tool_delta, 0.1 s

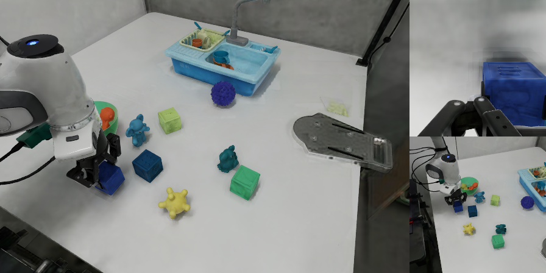R -241 516 349, 2 100 0, 45 -1 89, 49. Camera 556, 1 72 69, 100 -1 0

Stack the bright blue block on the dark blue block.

R492510443502501505460
